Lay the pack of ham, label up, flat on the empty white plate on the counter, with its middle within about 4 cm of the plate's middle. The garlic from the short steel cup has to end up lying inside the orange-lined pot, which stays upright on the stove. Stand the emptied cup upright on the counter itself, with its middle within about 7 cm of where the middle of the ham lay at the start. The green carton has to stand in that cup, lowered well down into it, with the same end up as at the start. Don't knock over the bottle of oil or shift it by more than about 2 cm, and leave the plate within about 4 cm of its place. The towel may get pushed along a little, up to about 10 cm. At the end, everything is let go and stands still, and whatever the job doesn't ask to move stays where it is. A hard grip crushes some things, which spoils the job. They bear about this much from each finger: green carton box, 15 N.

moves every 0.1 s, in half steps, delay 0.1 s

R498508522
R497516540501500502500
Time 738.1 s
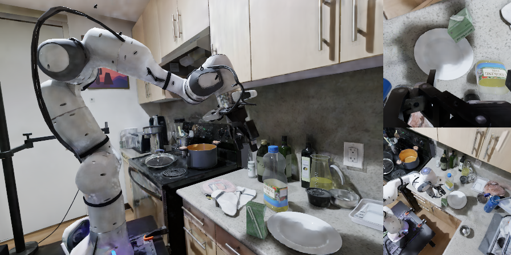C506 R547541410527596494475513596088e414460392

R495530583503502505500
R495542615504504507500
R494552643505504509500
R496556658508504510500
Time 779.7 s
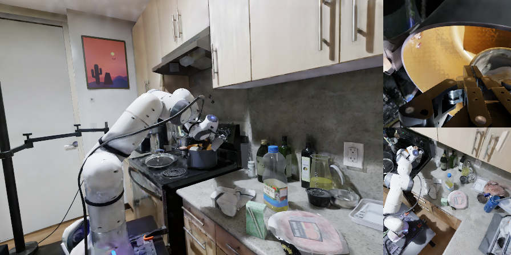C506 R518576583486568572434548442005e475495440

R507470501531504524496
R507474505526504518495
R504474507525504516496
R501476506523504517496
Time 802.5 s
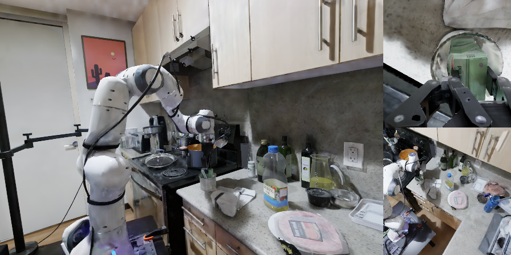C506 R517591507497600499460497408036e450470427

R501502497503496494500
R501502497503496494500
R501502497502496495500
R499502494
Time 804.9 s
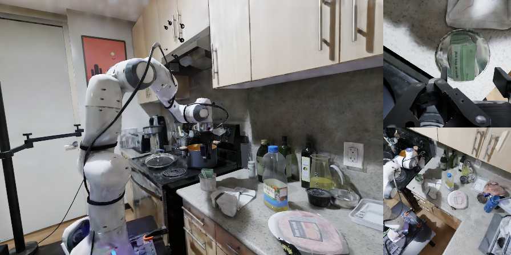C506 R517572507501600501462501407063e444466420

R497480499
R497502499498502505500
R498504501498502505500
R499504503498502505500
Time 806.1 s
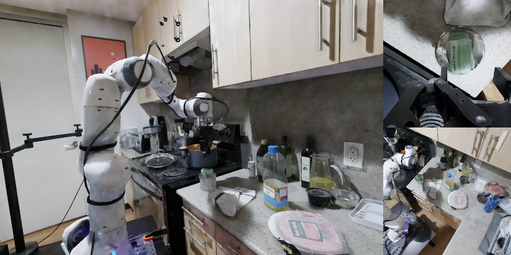C506 R517568507499600500461500408063e444465419

hold
hold
hold
hold
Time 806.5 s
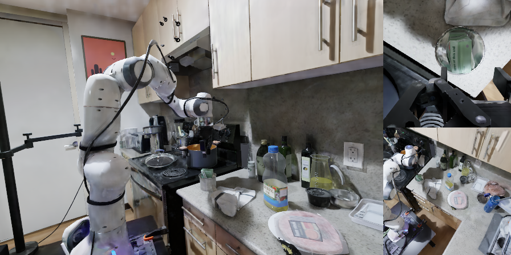C506 R517568507499600500461500408063e444465419

hold
hold
hold
hold
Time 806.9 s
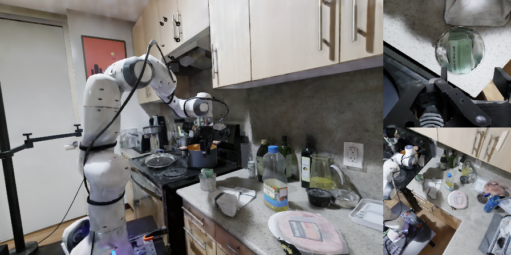C506 R517568507499600500461500408063e444465419

hold
hold
hold
hold
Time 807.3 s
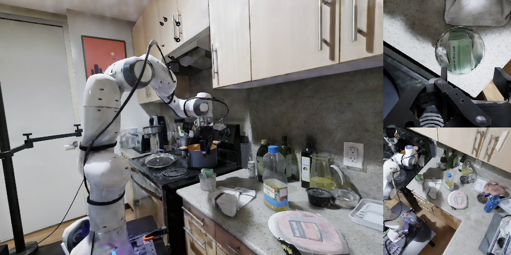C506 R517568507499600500461500408063e444465419

done
